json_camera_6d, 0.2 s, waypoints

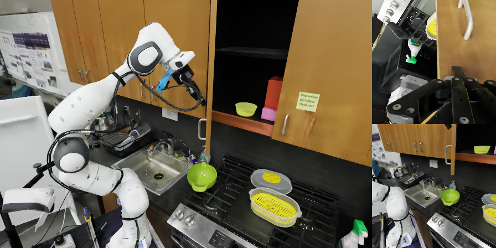R 71 -86 838, 59 73 35, 1 -44 90, 1. Camera 1145, 0 -91 -42
{"arm": {"position": [0.071, -0.086, 0.838], "rotation": [-0.808, 0.526, 0.267, 0.012, -0.438, 0.899], "gripper": 0.001}}

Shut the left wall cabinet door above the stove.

{"arm": {"position": [0.126, -0.086, 0.844], "rotation": [-0.783, 0.588, 0.201, -0.087, -0.424, 0.901], "gripper": 0.000}}
